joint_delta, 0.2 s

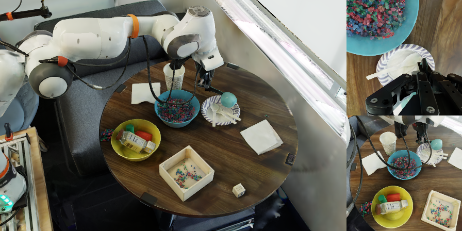R joints 4 43 -1 -65 -2 118 47, 800 38 120, 16 -3 -99, 69 72 9, 5. Camera 360 -745 1010, 23 60 -76, 93 -36 0

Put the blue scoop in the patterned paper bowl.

R500505499506493498508495
